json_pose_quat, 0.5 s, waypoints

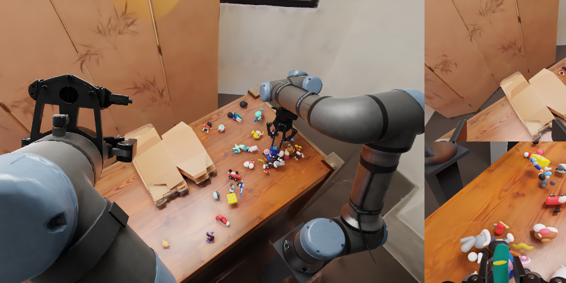R 389 -462 99, -44 55 -71, 78 62 0, 31. L 351 152 664, 72 -14 -68, -42 -86 -28, 87. Camera 19 110 1033, 48 -30 -83, -53 -85 0
{"right": {"position": [0.389, -0.462, 0.099], "rotation": [0.342, -0.402, -0.833, -0.166], "gripper": 0.031}, "left": {"position": [0.351, 0.152, 0.664], "rotation": [0.040, -0.879, 0.258, -0.399], "gripper": 0.087}}

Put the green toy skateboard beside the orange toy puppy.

{"right": {"position": [0.383, -0.454, 0.091], "rotation": [0.339, -0.398, -0.837, -0.161], "gripper": 0.000}, "left": {"position": [0.351, 0.151, 0.665], "rotation": [0.040, -0.879, 0.258, -0.400], "gripper": 0.088}}
